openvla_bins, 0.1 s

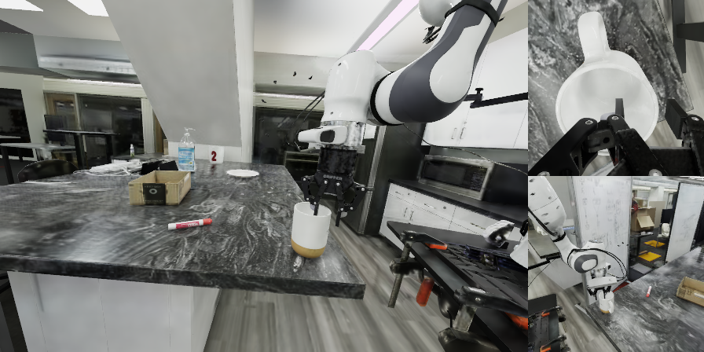R 148 100 418, -8 98 21, 90 16 -41, 43. Camera 273, 8 -98 -21

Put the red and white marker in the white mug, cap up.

128 115 125 127 129 128 127
